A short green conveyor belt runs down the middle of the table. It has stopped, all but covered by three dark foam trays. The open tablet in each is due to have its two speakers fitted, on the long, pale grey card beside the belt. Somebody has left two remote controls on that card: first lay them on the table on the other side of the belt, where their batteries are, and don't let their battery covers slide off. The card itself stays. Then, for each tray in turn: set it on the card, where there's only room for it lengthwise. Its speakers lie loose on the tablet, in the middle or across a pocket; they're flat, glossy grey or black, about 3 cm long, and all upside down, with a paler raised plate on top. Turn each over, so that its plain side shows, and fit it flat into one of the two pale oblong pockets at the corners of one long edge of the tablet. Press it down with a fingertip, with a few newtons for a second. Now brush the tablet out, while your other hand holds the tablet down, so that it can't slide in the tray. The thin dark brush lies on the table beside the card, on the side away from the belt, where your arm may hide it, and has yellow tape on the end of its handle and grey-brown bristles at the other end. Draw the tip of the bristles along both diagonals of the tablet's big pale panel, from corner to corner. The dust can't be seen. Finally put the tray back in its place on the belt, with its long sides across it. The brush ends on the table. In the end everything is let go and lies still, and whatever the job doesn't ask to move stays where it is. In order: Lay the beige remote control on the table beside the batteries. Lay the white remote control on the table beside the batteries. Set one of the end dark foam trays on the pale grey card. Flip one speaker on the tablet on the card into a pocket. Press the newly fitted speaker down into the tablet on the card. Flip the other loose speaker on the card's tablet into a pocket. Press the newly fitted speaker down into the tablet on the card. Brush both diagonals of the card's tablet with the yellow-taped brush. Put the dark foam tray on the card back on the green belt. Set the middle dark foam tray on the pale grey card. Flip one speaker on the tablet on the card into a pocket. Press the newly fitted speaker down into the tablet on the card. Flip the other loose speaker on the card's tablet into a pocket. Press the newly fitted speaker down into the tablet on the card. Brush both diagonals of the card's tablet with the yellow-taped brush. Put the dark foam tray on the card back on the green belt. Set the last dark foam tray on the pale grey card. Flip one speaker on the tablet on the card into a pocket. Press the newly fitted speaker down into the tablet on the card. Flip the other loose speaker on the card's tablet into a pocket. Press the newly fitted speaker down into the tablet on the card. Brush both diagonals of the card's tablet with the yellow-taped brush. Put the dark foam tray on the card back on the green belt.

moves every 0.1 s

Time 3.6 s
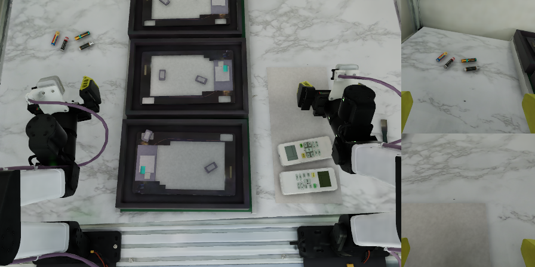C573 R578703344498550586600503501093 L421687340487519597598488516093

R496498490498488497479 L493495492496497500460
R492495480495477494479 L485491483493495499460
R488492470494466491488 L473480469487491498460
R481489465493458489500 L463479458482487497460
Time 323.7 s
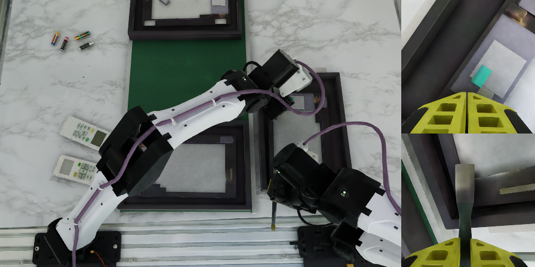C573 R542704275471595515590532471008 L552708335549583529552500414000

R502501488498505498492 L499517504
R502501488498504498492 L499517504
R502501488498503498492 L499517504
R501501487498502498492 L499516505
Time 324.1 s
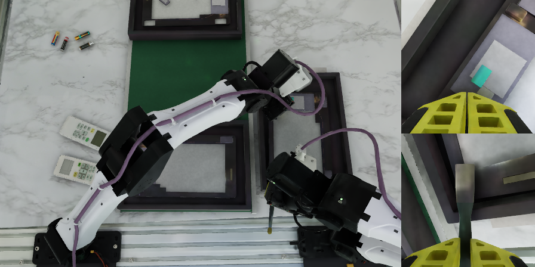C573 R541704273473595517590531470008 L552708335549583529552500414000

R502501487497502499492 L499516504
R503501488496502499492 L499516504
R504502490496502499492 L499516504
R504502490496501499492 L499515504
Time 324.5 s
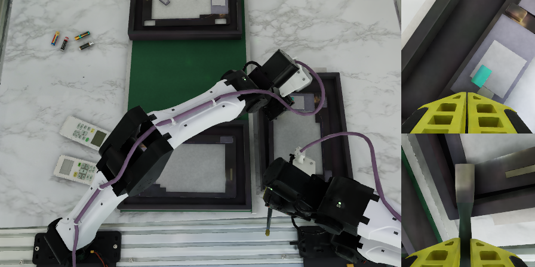C573 R541704272473595518590531469008 L552708335549583529552500414000

R505502490496501499492 L499515505
R500500500500500500492 L499515504
L499515504
L499515504
L499515504
L499514505
L499514504
L499514504
L499514504
L499515504
L499515504
L499515504
L499515504
R501486500 L499508504
R502472501 L499501504
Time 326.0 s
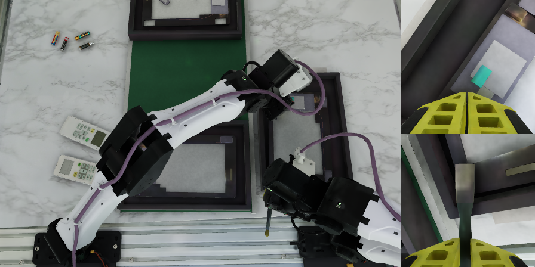C573 R540704272473595518590531469008 L552708336549583529552500414000

R520464509502498497492 L497488503
R537460521506497495492 L496476502
R558471529509495492492 L490461496
R570483528509491488492 L487447491503500498500
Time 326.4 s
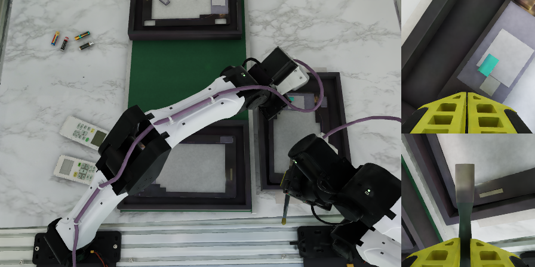C573 R552695279477595520588529464008 L549707335544586527553499415000

R573490527509486485493 L474433480504500496500
R571491527510481485493 L460423472506499494500
R568490530511478485493 L446427476509494492500
R567488534512476485493 L440436485512489490500
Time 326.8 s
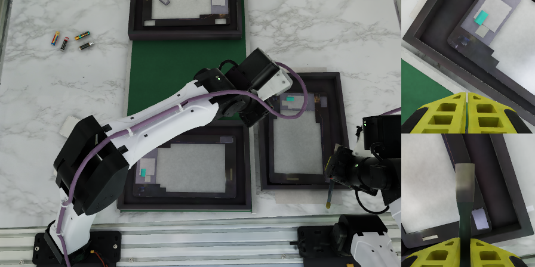C573 R577696286489596524591520464008 L532693325541587527554501416000

R567488538512476484493 L436450495515484488500
R569487544513476484493 L436458503516480487500
R572486550516478483492 L437460507518478485500
R576484553517480481492 L439456510519477484500
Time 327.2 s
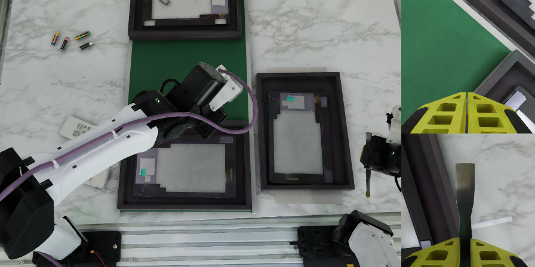C573 R595697292493597524596514474008 L509688321537584539566505425000

R565494547516483482492 L438454510520477483500
R554501540515486483492 L437455509520477484500
R536513530512489487492 L435457508520477485500
R525522522510493490492 L434460507520477486500
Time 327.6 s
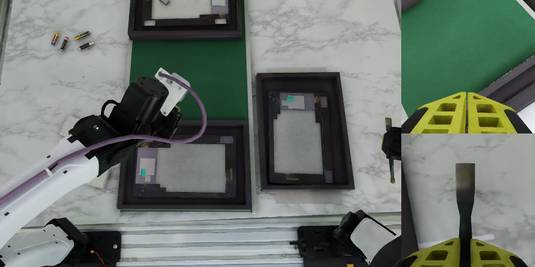C573 R610701302499594533599506487008 L482680320531575559583509446000

R516525515507495492492 L433462506519477486500
R514522514507497493492 L432464505519478487500
R515514516507498493492 L431465503519479487500
R515511515507499493492 L431466502519480488500
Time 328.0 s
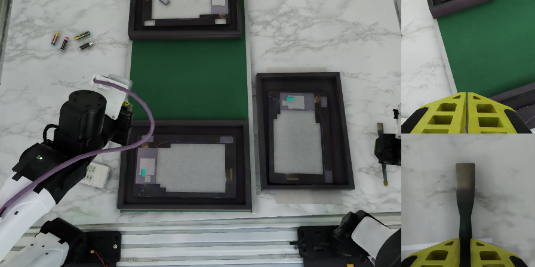C573 R610710302498594534599505490008 L456674320518564575595508471000

R514504514506500493492 L436468500518482490500
R513499512506500494492 L442471499516485491500
R512495512505500494492 L461478498513492493500
R511496510504500495492 L476484498511497495500
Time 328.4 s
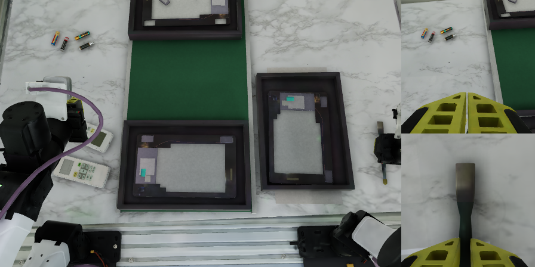C573 R611712303500593536599504491008 L434668320502555584600503496000

R510496508503500496492 L496488499509503497500
R510496508503500496492 L506489500508505497500
R509497507503500496492 L509488502508505498500
R507497505502500497492 L508488502508504498500
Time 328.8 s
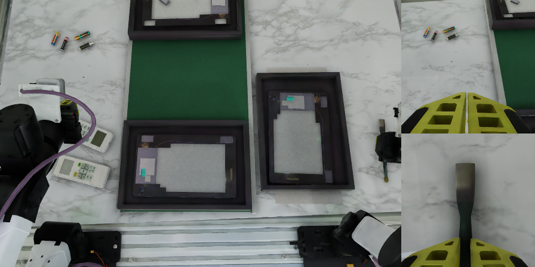C573 R612712305501593538600502491008 L432668319503554584600502495000

R506497503 L507488502508504499500
R504498501 L507488502508504499500
R503498501 L506487503508503499500
R502498501 L505486504507502499500
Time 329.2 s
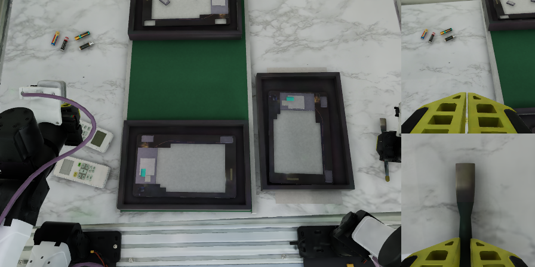C573 R613711305502592538600502491008 L433668319505552585600501493000

R502498501 L503489504506501499500
R502498501 L501493503503500499500
R502498501 L501496502
R502498501
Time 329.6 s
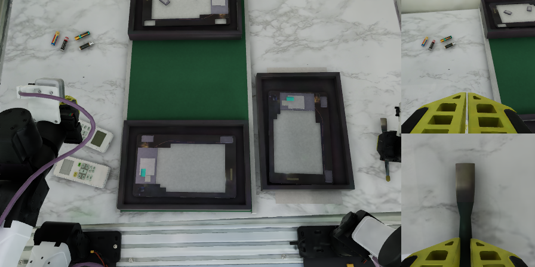C573 R613711305503592538600501491008 L434666320506549587600501493000

hold
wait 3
R499504499
R499507499
R499510499
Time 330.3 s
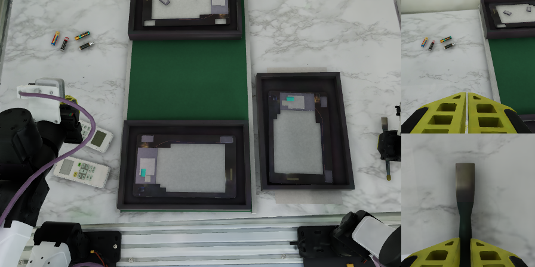C573 R614711306503592538600501491008 L434665320506548587600501493000

R498512498
R498511497
R496510496
R496509495499500501518
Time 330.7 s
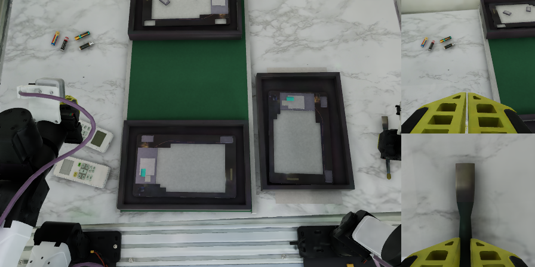C573 R615712307504592539600500491009 L434665320506548587600501493000

R495508494499500501518
R495509494499500501515
R494509493
R495507495
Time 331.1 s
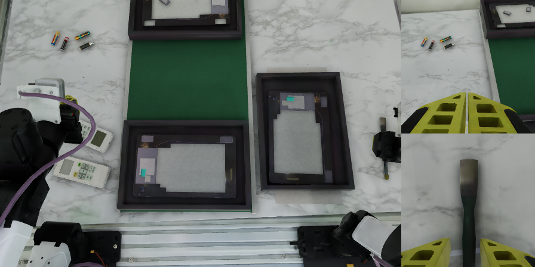C573 R614714305503592539600500491025 L434665320506548587600501493000

R498503498
hold
hold
R499491500
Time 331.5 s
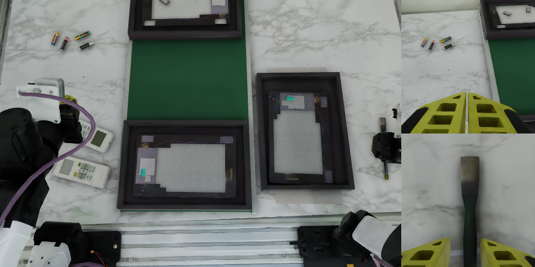C573 R614714305503592539600500491025 L434665320506548587600501493000

R499482499
R499465500
R500448501
R491440510500491499519
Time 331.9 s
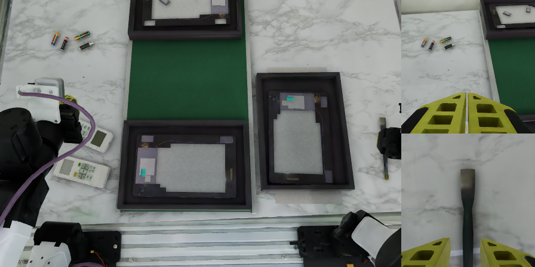C573 R615705307505591541600499491029 L434665320506548587600501493000

R477445514497482500519
R460465519494470500510
R450481522492462500500
R448494524490459500500
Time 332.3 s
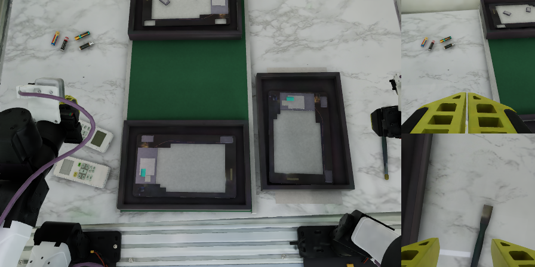C573 R607693315498591541599495515043 L434665320506549587600501493000

R449496526491458500500
R451492530493457499500
R451490531495456499500
R450490531495455499500
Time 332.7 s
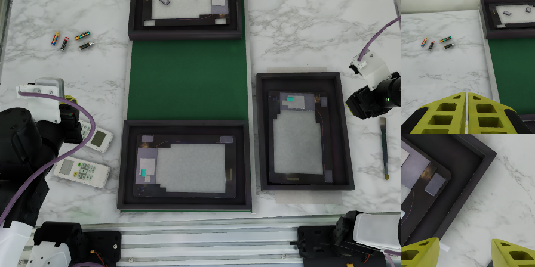C573 R592693329485594530580494560043 L434665320506549587600501493000

R450491529494455500500
R449492526493455500500
R449492525493455500500
R449493522492455500500
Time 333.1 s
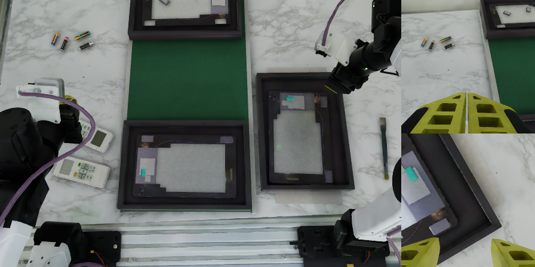C573 R578691343479596520546492588043 L434665320506549587600501493000

R449494520491454500500
R456505513490459500500
R462517505489464500500
R475524492489476501500
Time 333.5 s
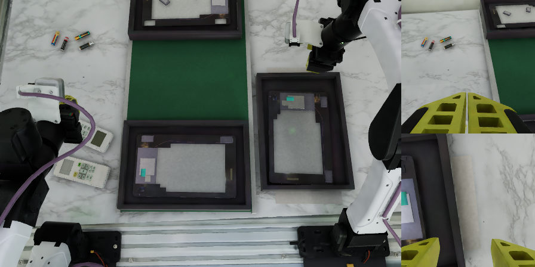C573 R566694354476597509509493599043 L434665320506549587600501493000

R484524487491485501500
R491513485493492502500
R492507486494495502500
R492504488494497502500
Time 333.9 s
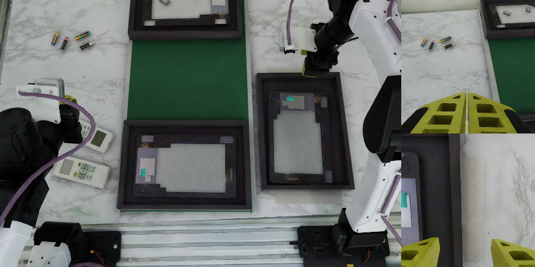C573 R565697353477597504501496600043 L434665320506549587600501493000

R492503489495498502500
R492504489494498502500
R492504489494498502500
R493503490495498502500
R494503490495498502500
